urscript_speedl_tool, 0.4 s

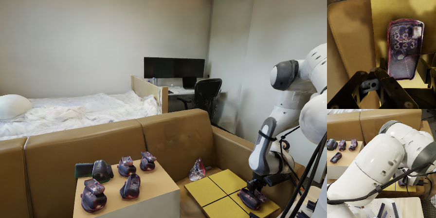R 513 693 724, -1 100 5, -93 0 -37, 49. Camera 776, 0 28 96, 100 0 0

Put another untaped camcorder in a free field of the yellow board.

speedl(in_tool([-0.002, 0.002, -0.046, 0.00, 0.00, 0.00]), a=5)
rq_move(81)
